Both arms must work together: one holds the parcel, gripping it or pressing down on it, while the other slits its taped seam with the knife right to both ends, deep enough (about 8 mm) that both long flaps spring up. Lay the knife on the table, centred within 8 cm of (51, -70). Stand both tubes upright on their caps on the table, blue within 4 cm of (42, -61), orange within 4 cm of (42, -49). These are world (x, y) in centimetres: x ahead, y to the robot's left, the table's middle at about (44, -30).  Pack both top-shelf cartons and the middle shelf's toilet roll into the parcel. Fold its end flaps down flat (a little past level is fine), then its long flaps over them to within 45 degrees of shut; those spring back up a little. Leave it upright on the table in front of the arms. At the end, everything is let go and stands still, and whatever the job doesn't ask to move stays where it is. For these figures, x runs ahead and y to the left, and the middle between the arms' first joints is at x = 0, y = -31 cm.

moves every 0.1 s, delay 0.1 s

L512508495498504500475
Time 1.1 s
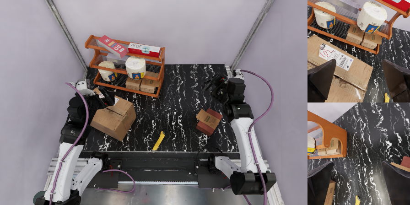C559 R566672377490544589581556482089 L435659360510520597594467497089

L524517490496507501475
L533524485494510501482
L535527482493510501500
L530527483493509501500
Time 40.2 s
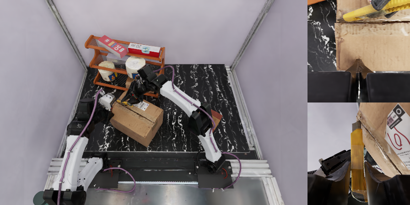C559 R454684360416554490555581479023 L440693350540560569586501449000

R512515491496503494490 L499508495496500501500
R516514489495503493490 L499508495496500500500
R524510484493503490490 L498508495496500501500
R530506480491503488490 L499508495496500501500
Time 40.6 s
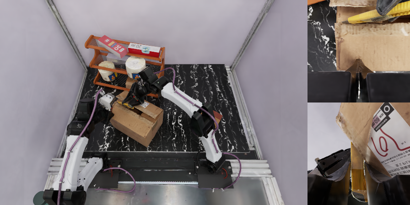C559 R455685359416554490554581480023 L440693350540560569586501449000

R538503476490502487490 L499508494496500501500
R544501472489501487490 L499508495496500501500
R549500470489500488490 L499508495496500501500
R551498470489499490490 L499508495496500501500
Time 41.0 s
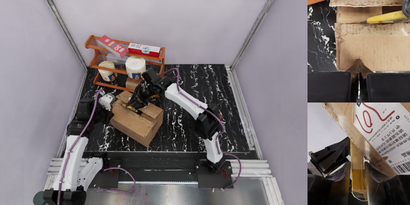C559 R462685353420559488560576476023 L440693350540560569586501449000

R551497469490497493490 L499508495496500500500
R551496468491496495490 L498508495496500501500
R550497468491496497490 L499508495496500501500
R549497468491495498490 L499508494496500501500
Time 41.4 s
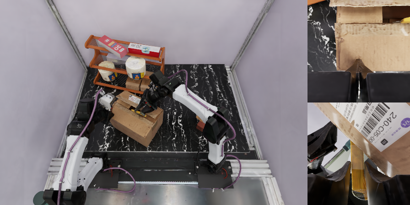C559 R475684345424563482565571473023 L440693350540560569586501449000

R544498471491495499490 L499508495496500501500
R540498474491495500490 L498508495496500501500
R534501477492496500490 L499508495496500501500
R530502479492496500490 L499508495496500501500
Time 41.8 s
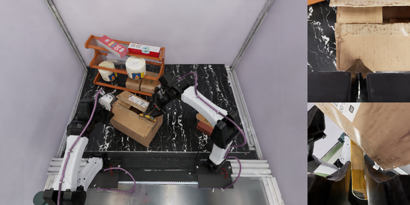C559 R486683339425562477566570473023 L440693350540560569586501449000

R527502480492496501490 L499508495496500501500
R526502481492496501490 L498508495496500501500
R526503480492497500490 L499508495496500501500
R527503479492498499490 L499508494496500501500
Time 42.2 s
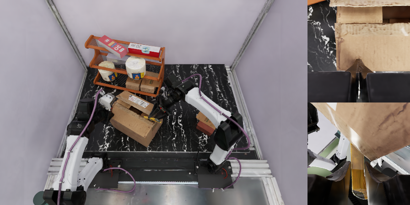C559 R491684337424559473565571474023 L440693350540560569586501449000

R532504475491499496490 L499509494495500501500
R537508473491500494490 L498512493494500501500
R540501471491502492490 L498512493494500501500
R542494469491503491490 L498511493494500501500
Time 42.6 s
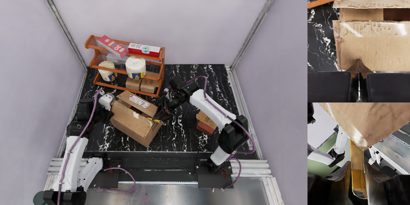C559 R497683334423557472563573475023 L440692350540559571586502449000

R540485472494504492490 L499511493494500501500
R536481478498505494490 L499511494494500501500
R527489485498504495490 L499511494494500501500
R519497491497504495490 L498511494494500501500
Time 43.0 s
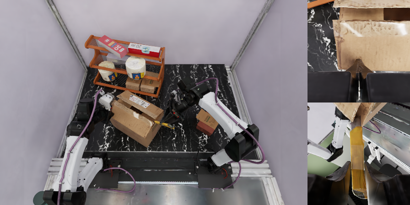C559 R506677327423558473564572473023 L440692350540559571586502449000

R512503494496502495490 L498511494494500501500
R509505497496502495490 L498511494494500501500
R508505498496502495490 L499511494494500501500
R508505498496503495490 L499511494494500501500
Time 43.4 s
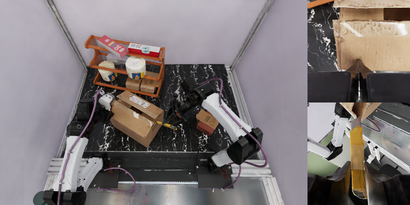C559 R508676326424559474565571473023 L440692350540559571586502449000

R507504499497502496490 L499511494494500501500
R504503499498502497490 L498511494494500501500
R502502499 L498511494494500501500
L498511494494500501500
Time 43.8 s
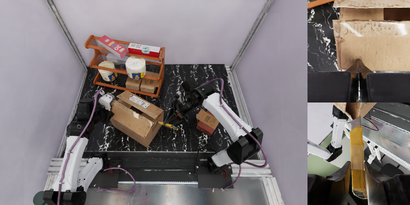C559 R509677326425561474566568470023 L440692350540559571586502449000

L499511494494500501500
L499511494494500501500
L499511494494500501500
R513501506504503500490 L498503494494500501500
R527503513509505499490 L498495494494500501500
R538504518514507498490 L498487494494500501500
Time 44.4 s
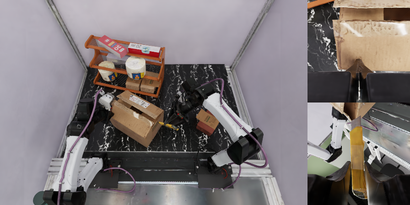C559 R511678327425562476566568469023 L440692350540559570586502449000

R541506522517507497490 L500479494495501500500
R539510523517506495490 L502472495497502500500
R537513525517506494490 L505463498
R535515528516505493490 L514452503503506497500
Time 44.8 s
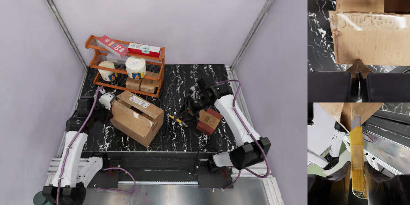C559 R523678334425566494564571471023 L439693348538568562587497450000

R534516530516505492490 L524443508504509495500
R534515533517505492490 L532439510504511494500
R524512526514502493490 L528449509505509493500
R524513528515502492490 L529451506503509492500
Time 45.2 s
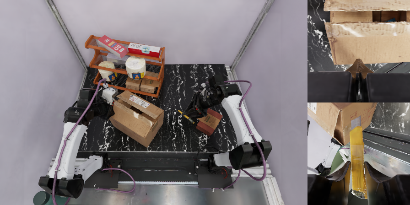C559 R534682342430571508567569473023 L444685349542573554583493445000

R525513531516501492490 L530450505502509491500
R530516538517503491490 L537440506503512489500
R526514534514502492490 L534447506504510489500
R525516536514501491490 L534449502502511488500
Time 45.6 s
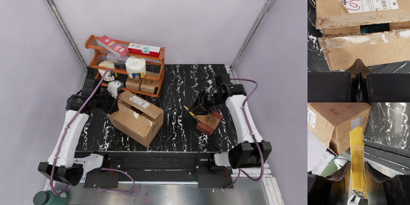C559 R542685349435574520570567477023 L451678351547576546579488439000

R525518538514500490490 L535448501501511488500
R530520543515502488490 L540442502501513487500
R525517538513501490490 L535449501502511487500
R525518539513501489490 L524461497503508489500
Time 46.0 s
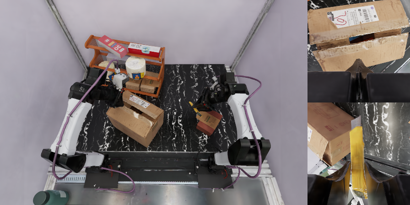C559 R549689357442576529575564481023 L459670353553576537573481434000

R526519541514500488490 L515469494505505490500
R531521545515501487490 L511471496507504491500
R526518539513501488490 L512470499509503491500
R527518540514501488490 L512469500509503491500
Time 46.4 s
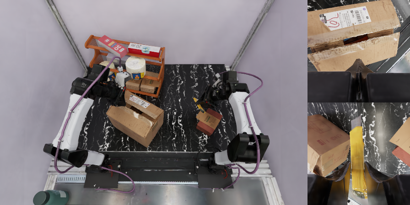C559 R556694366450578537580558485023 L460669352555577532571477433000

R527519542514500487490 L512469501510503490500
R532521546515501485490 L511471501509503491500
R527519541513501487490 L508478501508502493500
R527519541514501487490 L505485502506501496500
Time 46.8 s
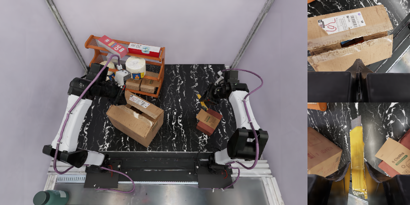C559 R563699374459579545585551488023 L463664351560573534568476431000

R528518543515501486490 L502492503504501498500
R532520548516501484490 L501497503
R528517542514501487490 L500500503
R529518542514501486490 L499502502
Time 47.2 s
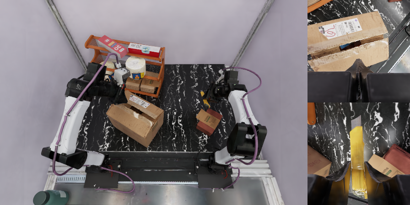C559 R569705382468579552590543491023 L464661351563569536567476429000

R530517543516502485490 L499502502
R533520548517502483490 L499502502
R527515541514502486490 L499502502
R528514542515503485490 L499502502
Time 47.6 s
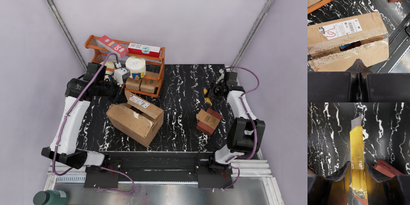C559 R576712390477577559594534492023 L464661352563569536567476429000

R530514544517503484490 L499503501
R533517546518504483490 L498503501
R535522548518505482490 L498502500
R537521550519506482490 L498502500
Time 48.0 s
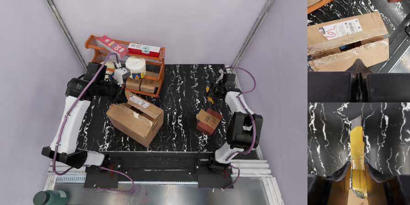C559 R582719398487574566597524492023 L464661352563569536567476429000

R536516549520506482490 L498502500
R536515549522507481490 L499502500
R534513546521507482490 L499502500
R531511543520507483490 L499502500
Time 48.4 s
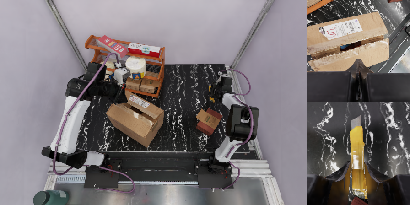C559 R589729407500567574599512490023 L464661352563569536567476429000

R525502535517505487490 L499502500
R519500528515504490490 L499502500
R513499521513503492490 L499502500
R511503517510502494490 L499502500
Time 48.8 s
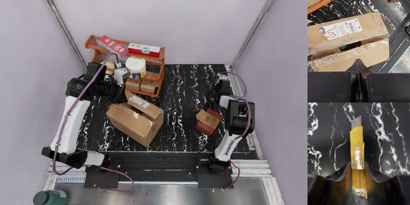C559 R594734413508560580599504487023 L464661352563569536567477429000

R509507514508502495490
R508506513507501495490
R508503512507501496490
R507502512507501496490
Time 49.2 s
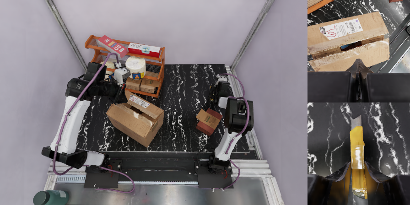C559 R595738414509558581599503486023 L464661352562569536567477429000

R507502511506501496490
R507503511506501496490
R507503510506501496490
R507502509505501496490
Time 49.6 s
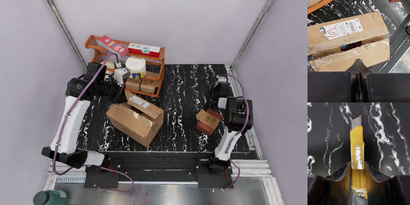C559 R595739415510557582599503486023 L464661352562569536567477429000

R506503507504501497490
R506503506503501497490
R506503506503501497490
R506503506503501497490
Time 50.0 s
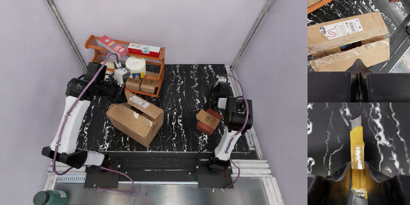C559 R595739416510555583599503487023 L464661352562569536567477429000

R506503505503501497490
R506503504502501497490
R505503502
R503503500
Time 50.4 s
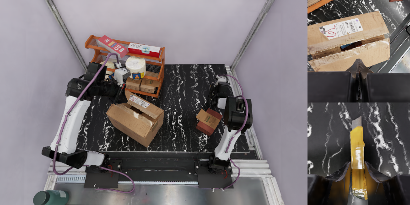C559 R596739417511553584599502487023 L464661352562570536567477429000

R502503499
R501502498
R501502498
R500502498
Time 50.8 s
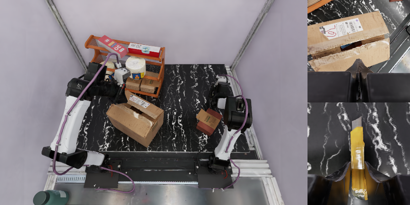C559 R597739418512552585599500486023 L464661352562570536567477429000

R500502498
R500502498
R500502498
R500502498
R500502498
R499502498
R499502498
R499502498
R499502498
R499502498
R499502498
R499502498
R499502499499500501527
R499502499499500501527
R499501499499500501525
R500496503
R499496504
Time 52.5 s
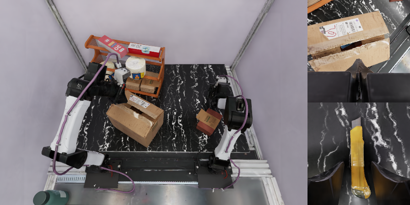C559 R597741416512554583599500485049 L464661352562570536567477429000

R499496503
R499496503
R499496503
R499496503
R498480498
R497463492
R485452481503501505540
R473442475506502510540
R464447474508503514529
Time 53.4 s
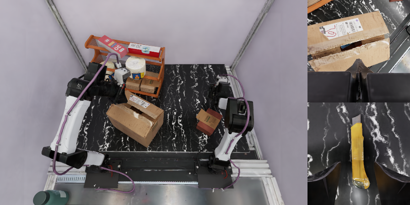C559 R596735412512556582599502484073 L464661352562570536567477429000

R459460475507502517500
R455472476506501518500
R466483482504501515500
R466479483505501515500
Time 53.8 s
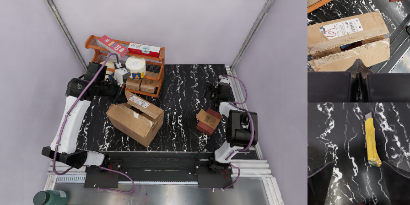C559 R585725402507554584597518481089 L464661352562570536567477429000

R464473484506500515500
R459470479506500517500
R466472485506499514500
R466472484506499515500
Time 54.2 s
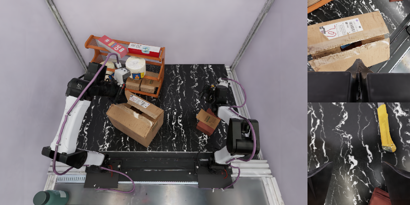C559 R578721397502553585594529480089 L464661352562570536567477429000

R466476481505499516500
R459476475504498518500
R466477481504498514500
R467474482504498515500
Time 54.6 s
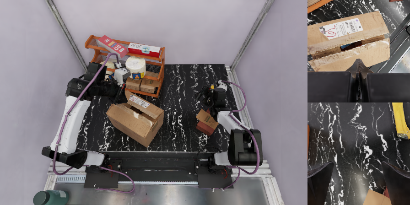C559 R569716391495551586589542481089 L464661352562570536567477429000

R466477480503498515500
R461478474502497517500
R467480480503497514500
R468478480503497515500
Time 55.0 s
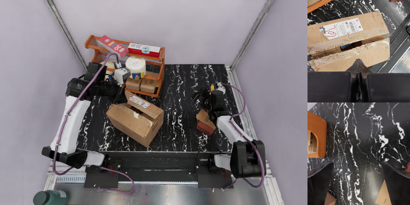C559 R560710385487549586583553483089 L464661352562570536567477429000

R468480478501497516500
R462479472501495517500
R468480478501495514500
R469480478501495515500
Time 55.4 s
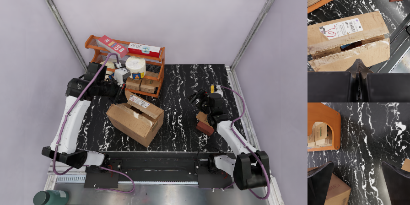C559 R552705378478546586575564485089 L464661352562570536567477429000

R468482477500495515500
R462480471499493517500
R469481477500494514500
R470480477500494514500
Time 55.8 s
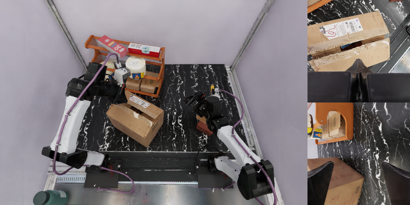C559 R543700371469544584567573487089 L464661352562570536567477429000

R469483475499493515500
R462481470498491516500
R471484476499493513500
R471483477499492514500
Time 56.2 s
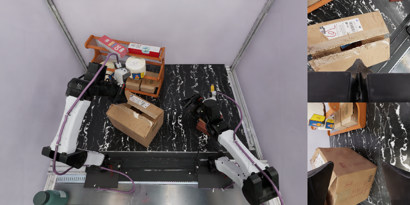C559 R535696364458541581558581489089 L464661352562570536567477429000

R470484476498492514500
R464482470497489516500
R461479466497488516500
R462479466496488517500
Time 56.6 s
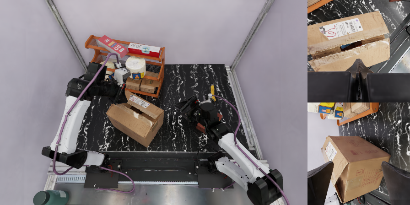C559 R526693357447538576549587491089 L464661352562570536567477429000

R464481468496488516500
R463482468495487516500
R464482469495487516500
R465480470496488516500
